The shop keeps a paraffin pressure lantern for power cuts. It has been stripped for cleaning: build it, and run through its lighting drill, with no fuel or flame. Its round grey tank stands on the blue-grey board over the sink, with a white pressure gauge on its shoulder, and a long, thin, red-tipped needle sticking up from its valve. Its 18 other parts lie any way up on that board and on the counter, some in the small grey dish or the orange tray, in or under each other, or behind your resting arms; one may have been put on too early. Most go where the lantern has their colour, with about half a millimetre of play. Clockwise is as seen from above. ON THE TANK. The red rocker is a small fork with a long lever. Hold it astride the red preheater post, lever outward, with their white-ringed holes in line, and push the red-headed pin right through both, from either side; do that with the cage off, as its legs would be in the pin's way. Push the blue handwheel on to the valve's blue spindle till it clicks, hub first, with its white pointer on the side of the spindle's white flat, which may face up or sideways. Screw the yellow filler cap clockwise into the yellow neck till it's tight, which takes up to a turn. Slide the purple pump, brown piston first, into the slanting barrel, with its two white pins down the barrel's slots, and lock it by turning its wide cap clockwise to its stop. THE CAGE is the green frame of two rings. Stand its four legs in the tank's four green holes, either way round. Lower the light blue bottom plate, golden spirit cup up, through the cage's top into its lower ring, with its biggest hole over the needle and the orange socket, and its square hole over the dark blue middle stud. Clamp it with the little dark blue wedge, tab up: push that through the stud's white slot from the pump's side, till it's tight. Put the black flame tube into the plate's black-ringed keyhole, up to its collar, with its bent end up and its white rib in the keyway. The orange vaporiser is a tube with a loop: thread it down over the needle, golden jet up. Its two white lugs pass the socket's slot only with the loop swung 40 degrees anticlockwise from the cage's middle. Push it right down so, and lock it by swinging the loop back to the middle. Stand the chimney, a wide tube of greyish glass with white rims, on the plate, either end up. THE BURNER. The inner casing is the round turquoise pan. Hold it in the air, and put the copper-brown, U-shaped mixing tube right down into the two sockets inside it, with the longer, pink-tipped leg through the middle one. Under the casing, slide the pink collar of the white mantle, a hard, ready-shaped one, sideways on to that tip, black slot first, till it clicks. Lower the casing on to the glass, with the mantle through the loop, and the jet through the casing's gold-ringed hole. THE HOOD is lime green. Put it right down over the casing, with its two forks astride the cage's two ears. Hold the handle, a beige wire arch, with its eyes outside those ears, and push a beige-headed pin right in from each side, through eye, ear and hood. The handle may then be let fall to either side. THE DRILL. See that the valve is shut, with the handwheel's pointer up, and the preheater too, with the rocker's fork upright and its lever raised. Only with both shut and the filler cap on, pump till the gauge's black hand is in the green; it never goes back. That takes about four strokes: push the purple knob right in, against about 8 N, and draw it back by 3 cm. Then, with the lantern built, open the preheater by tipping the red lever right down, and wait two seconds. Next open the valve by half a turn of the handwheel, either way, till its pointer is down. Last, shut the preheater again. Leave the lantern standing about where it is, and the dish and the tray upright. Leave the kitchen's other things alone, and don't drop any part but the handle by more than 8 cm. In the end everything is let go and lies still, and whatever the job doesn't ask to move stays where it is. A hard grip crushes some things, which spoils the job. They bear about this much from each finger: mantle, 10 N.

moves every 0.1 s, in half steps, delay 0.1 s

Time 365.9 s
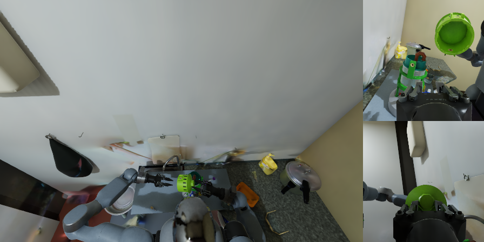C546 R507726330404485525522516596040e609767231 L474767344595530493499481402033e363713275

R503448516505496474490 L485530507513494515500
R506440521499496469490e602412603 L480540510517492522500
R506446519503498476490e597394579 L483528507513494517500
R504456520502498472490 L485524507515494514500
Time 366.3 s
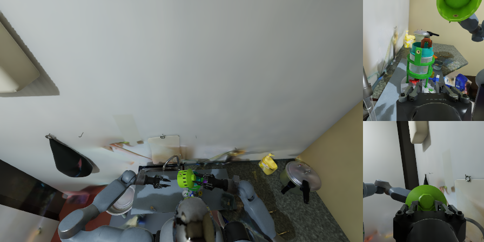C546 R507716332402500522522513597040e623757248 L471774345592540500505489401033e362712270

R507444525499498469490 L478536511518492520500
R509448524503498474490e564346554 L483528507515494516500
R511466528500498473490e552306528 L496506501506498507500
R510480534497498463490
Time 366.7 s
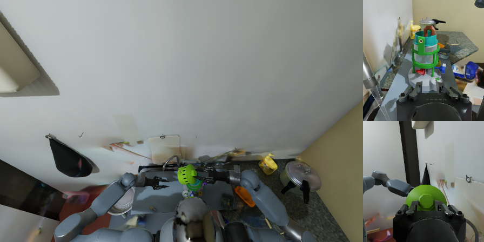C546 R508707335404519518521510597040e636728261 L468780346586550508510499400033e361711266

R514502540501498460490 L499496502
R514528540499498461490 L499496502
R513546538496498459490 L499496502
R513550536496496459490 L501498502
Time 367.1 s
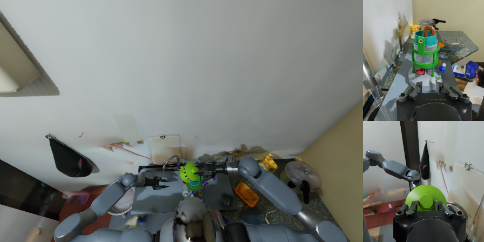C546 R509710341412546515520506598040e637688265 L468780347586550508510500400033e361711266

R513552536497496461490
R511550536497496461490e429372534
R510544533498496465490e424382531
R511538530499498469490
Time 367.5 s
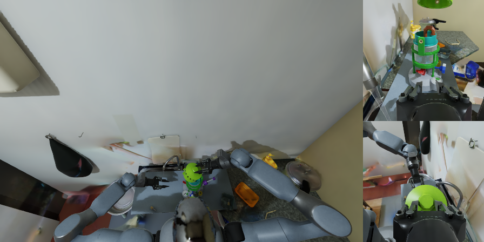C546 R511721346428569510517504598040e626661271 L468780347586550509510500400033e361711266

R509532524499498475490
R505516515500500487490
R502510514499500490490e456456505
R504514513498498488490e445446506
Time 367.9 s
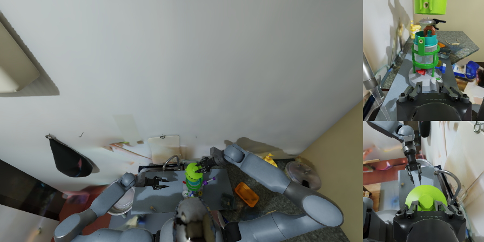C546 R512727349439579508516503599040e616649276 L468780347586550509510500401033e361711266

R507512517502500487490
R507508515501500489490
R503508511500500492490
R502506512500500494490e463470503
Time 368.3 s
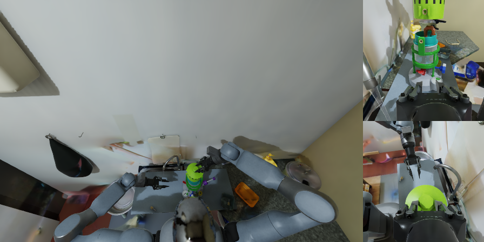C546 R513730351446584506515502599040e607641277 L468780347586550509510500401033e361711266

R503506511502500493490e458468498
R505504511502500491490
R503504510500500494490
R500502508
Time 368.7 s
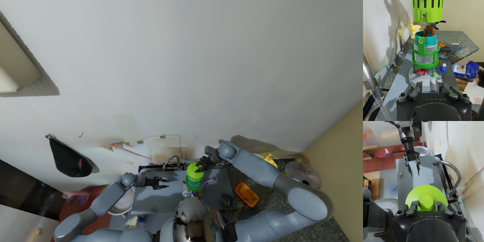C546 R514732352450586506515502599040e601637278 L468780347586550509510500400033e361711266

R502498506e489492499
R502496506e491494497
R502496506
R500496506
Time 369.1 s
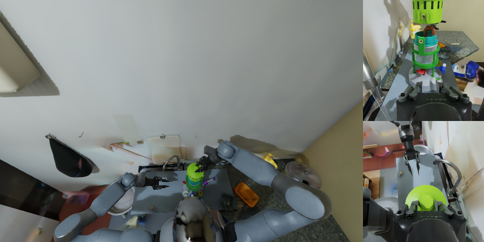C546 R514732352451587505514502599040e599636278 L468780347586550509510500400033e361711266

R500496506
R499496504
hold
hold
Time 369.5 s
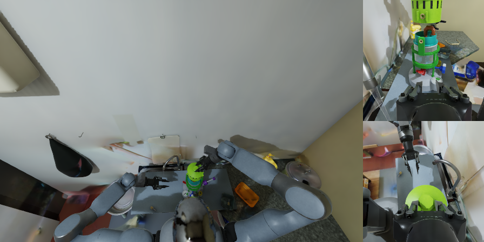C546 R514732353451587506515502599040e599636279 L468780347586550509510500400033e361711266

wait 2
R500514500
R500526500
R501534496
R503522497
R503518497
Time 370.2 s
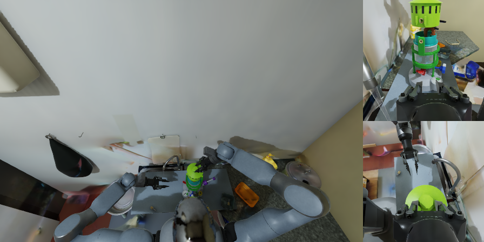C546 R514736353451587506515501599040e599637280 L468780347586550509510500400033e361711266

R501518498
R503520495
R503516497e494496502
R501514498e494496502
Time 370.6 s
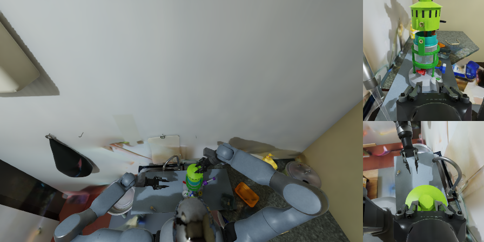C546 R514738353450587506515501599040e599637281 L468780347586550509510500400033e361711266

R501514498
R501514496
R501514498
R501510498
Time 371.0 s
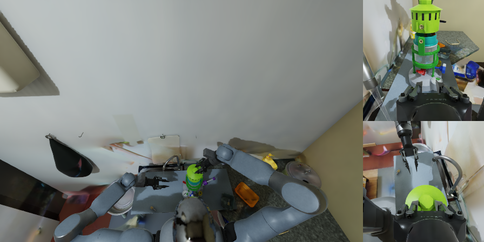C546 R513740353450587506515501599040e599637282 L468780347586550509510500400033e361711266

R503506497
R503504497
R501504498
hold
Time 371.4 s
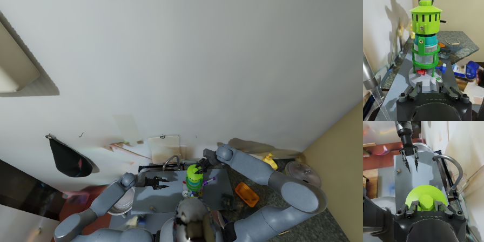C546 R514741353450587506515501599040e599637282 L468780347586550509510500400033e361711266

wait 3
R500506500
R500512500502500499490
R500518500
R499518498
R501518498
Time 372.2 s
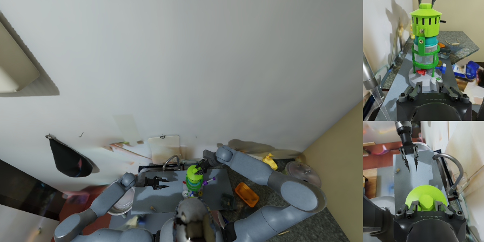C546 R514744353451587507515501599040e599637283 L468780347586550509510500400033e361711266

R500518500
R500518500
R502518499e512512511
R500518500e512512511
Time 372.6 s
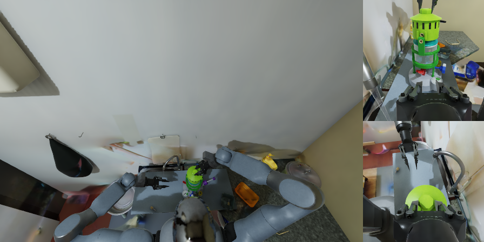C546 R514747353451587507515501599040e599638285 L468780347586550509510500400033e361711266

R500514500
R500510500
R500510500
R500510500
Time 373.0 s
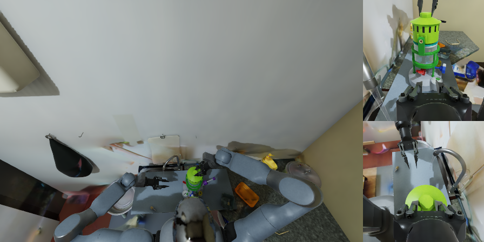C546 R514750353451587507515501599040e600640287 L468780347586550509510500400033e361711266

R500510500
R500508500
R500506500
hold
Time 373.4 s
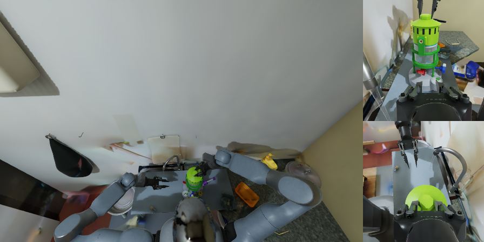C546 R514751353451587507515501599040e601640288 L468780347586550509510500400033e361711266

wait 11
R500502500
hold
R500502500500500500514
R500502500500500500509
R499502498500500500506
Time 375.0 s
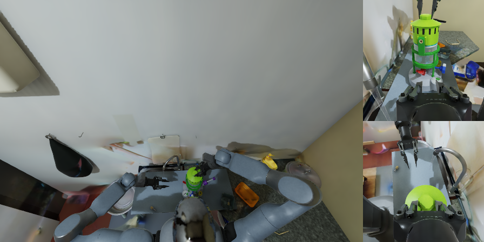C546 R514751353450587507515501599045e601640288 L468780347586550509510500400033e361711266

hold
hold
hold
R514476498 L483514491502508506500
R528452496 L466526479503514511500
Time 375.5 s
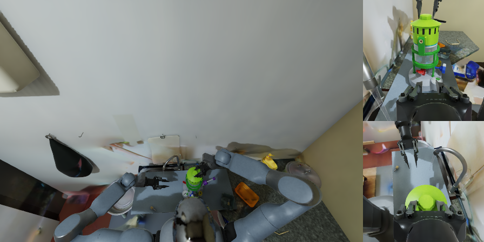C546 R514751353450587506514501599048e601640287 L467780346586550507509500400033e361711266

R528450510504500507500 L451534477505516515500
R522460516505500515500 L444538475503520518500
R516476512503502516500e547534484 L453530483502514514500
R512482517504500520480e554546492 L456530484504514513500
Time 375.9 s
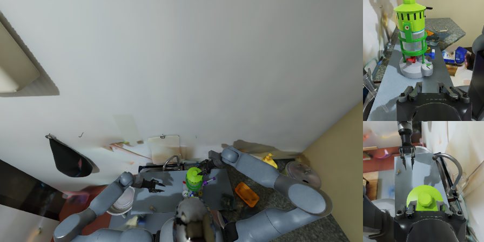C546 R519742354444582508514500599048e609644280 L458788340580560497494503400033e361711265

R508484520504498528480 L448536474505518517500
R510490520503500524486 L454530480505514515500
R510492520503500522500 L454530480502514514500
R509488522504500526500 L448536474503518518500
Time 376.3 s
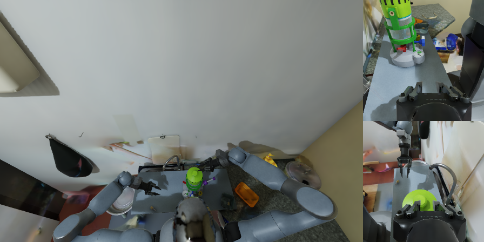C546 R520739357431572509512500599029e618653279 L450794335573568490483504402033e361711265

R513492521501502523500 L456530480504514513500
R512492519503500524500 L456528480504516513500
R511488524504498528500e537562504 L446538472503520518500
R512494519501500523500 L456530478502514514500
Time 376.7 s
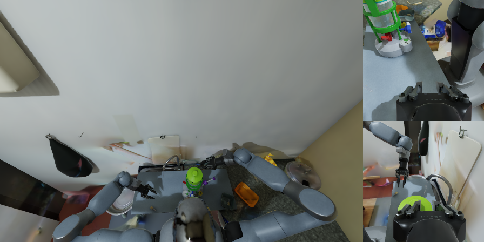C546 R521737361419558510512499599028e624662280 L441801330563576483469504405033e361711265

R509488522503500524500 L456530478502514514500
R509484522504498528500 L446538472503520518500
R513492521503500522500 L457530475502516514500
R522496525503504524500 L467538474502512512500e500510492
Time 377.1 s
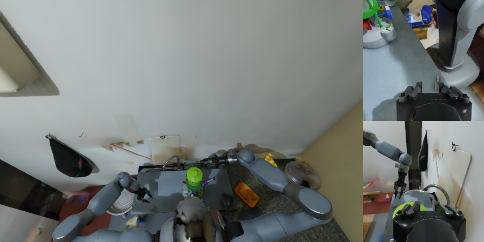C546 R523734365410542510511499599028e629672281 L432807325552583478457502410033e361711265

R531494528503508530500 L469554467502514514500
R532504524500508521500 L482544468500512508500
R542510521498512515500e522550483 L495516485
R556512525499516517500e528566467 L498504494
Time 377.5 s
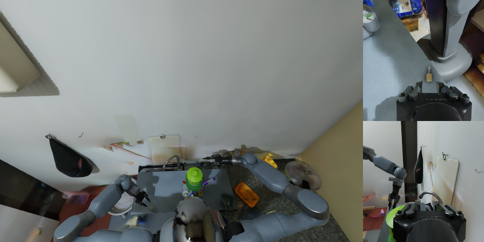C546 R529733369404526515515499599028e633681280 L427815321544587476450501414033e361712264

R562520525497518518500 L499504496
R561518523498518515500 L499504496
R565520522495520512500 L499504496
R570524523495522510500
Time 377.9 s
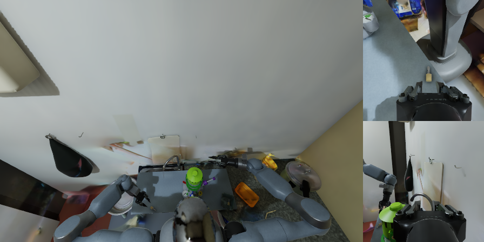C546 R542738374405514528529505596028e638693273 L427815320544587475449501414033e361712264

R544512516498514507500
R544514516496514507500
R558516518497518509500e507556460
R570526523495522510500e505564455
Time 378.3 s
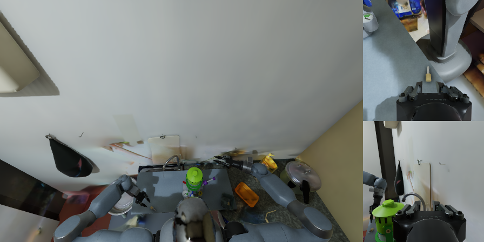C546 R551740377408510537538508592028e639701267 L427815320543587475449501414033e361712264

R546516515496516507500
R544516508495514506500
R557522504495516506500
R569528506495520506500
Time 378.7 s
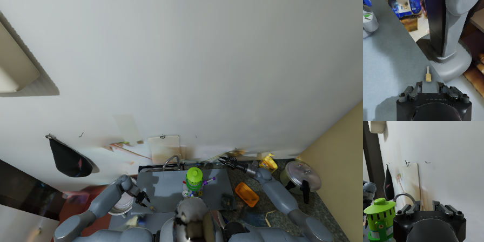C546 R562745380412507548548514587028e640712258 L427815320543587475449501414033e361712264

R545516505497514503500
R541520490494512500500
R547528475493512498500
R555534469491514498500
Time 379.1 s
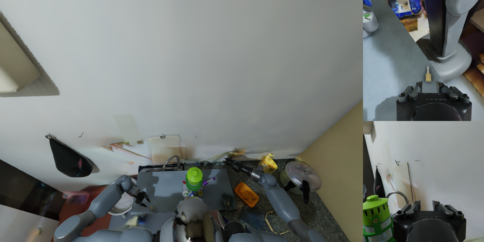C546 R573750379418508556557517580028e638722249 L427815320543587475449501414033e361712264

R534520481493508498500
R528518475494506495500
R533528459493506492500
R541536450489508493500
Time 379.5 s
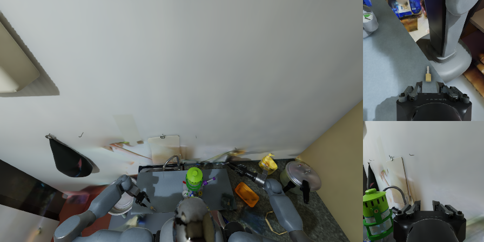C546 R581755373422513561563519576028e635728239 L427815320543587475449501414033e361712264

R524520470494504495500e490496466
R524520470494504493500e490490467
R531530457491506490500
R539536451489508491500
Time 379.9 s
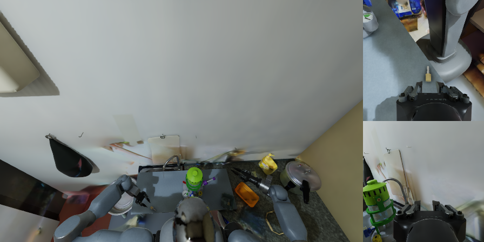C546 R589762364426522564568520571028e631729229 L427815320543587475449501414033e361712264

R524522468494506495500
R526520469494506493500
R533530459491506492500
R541534450489508491500
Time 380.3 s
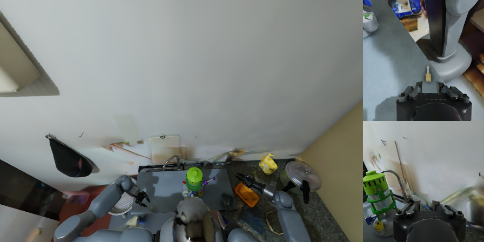C546 R594767357430528565571520567028e628729221 L427815320543587475449501414033e361712264

R526524467492504494500e490482474
R524520468494504493500e491478476
R533530459491506492500
R541536450489508491500
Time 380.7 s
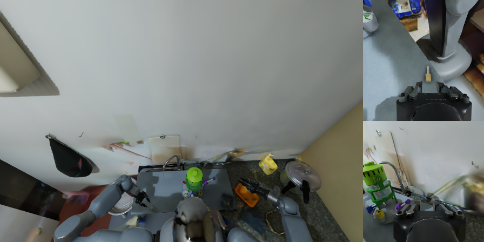C546 R600773349434536566575520563028e625726215 L427815320543587475449501414033e361712264

R528522469494506493500
R528522469494506493500
R533530459491506492500
R541536450489508491500
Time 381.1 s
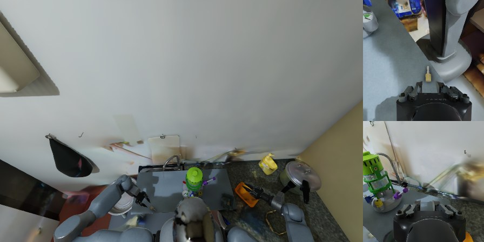C546 R607779341440543567579519559028e622724209 L427815320543587475449501414033e361712264

R528524469494506493500e493478483
R528522467494506493500e493476485 Le499490504
R535530458491506492500 Le499490504
R541536450489508491500 L500494506
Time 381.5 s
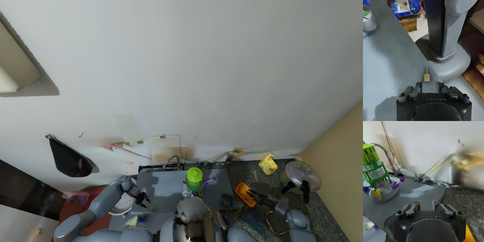C546 R614785333445550567582518554028e619721204 L427816319543586474449500414033e361711264

R528524469492506494500 L501496504
R528522469494506493500 L501500496
R537530457491506492500 L501500496
R545536449489508491500
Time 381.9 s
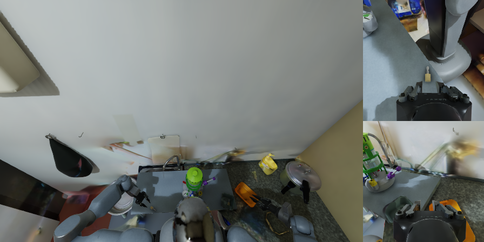C546 R620790325451557566585516550028e616718201 L427816320543586475449500414033e361711265

R530522468494506493500
R528522469494506493500
R537530457491506490500e493474492
R545536449489508491500e493470490
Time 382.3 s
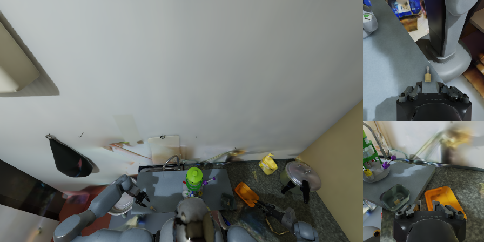C546 R627796317457563565588514545028e614716198 L427815320543587475449500414033e361711265

R529524466492506494500
R529526466494506493500
R535532456491506492500
R542538446489510491500
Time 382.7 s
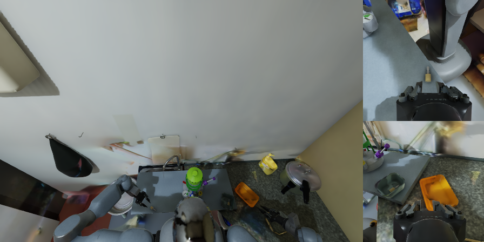C546 R634802309463569563591512541028e613712196 L427815320543587475449500414033e361711265

R528524467494506493500
R528524467494506493500
R537532457491506492500
R542538446489508491500e498480499
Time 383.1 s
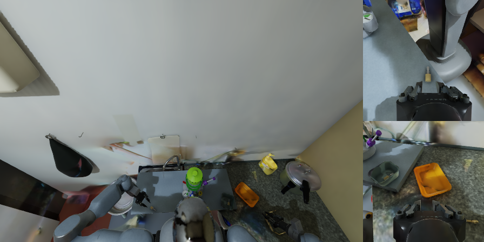C546 R640808302470574560593508536028e611711195 L427815320543587475449500414033e361711265

R529524464492506494500e500482500
R526524463492506494500
R535532458491506492500
R536534454489508493500
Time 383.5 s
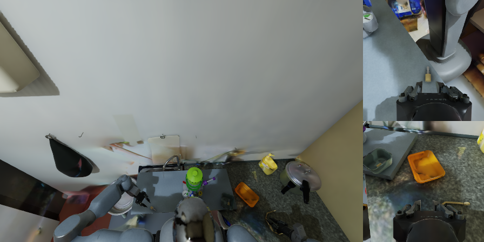C546 R647813293477579557595505531028e610708194 L427815320543587475449500414033e361711265

R529524464492506494500
R522524475494504495500
R518526482496504495500
R513524488497504497500
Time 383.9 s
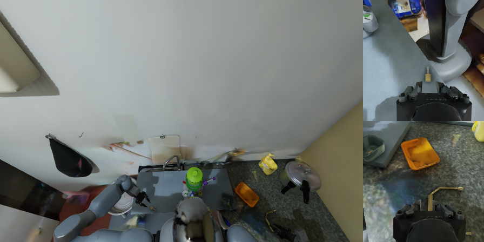C546 R653819287483583554596503527028e610708194 L427815320543587475449500414033e361711265

R510518491497502497500
R510516493
R507512496
R508510498498502499500
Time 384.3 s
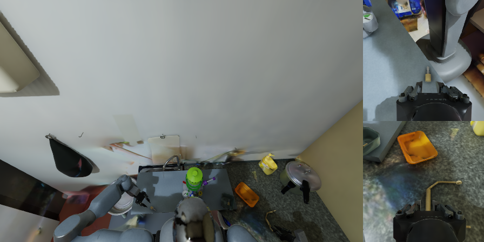C546 R654822285485584553597501526028e610709194 L427815320543587475449500414033e361711265

R505510496
R504510499
R504510499499500498500
R506508498
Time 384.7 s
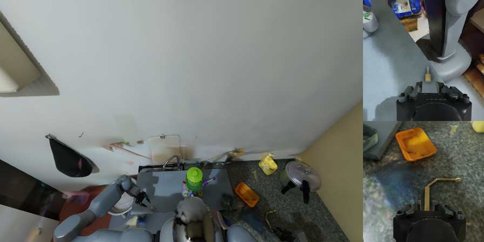C546 R656824284486584552597501525028e611709194 L427815320543587475449500414033e361711265

R502504499
Re506494505
hold
hold
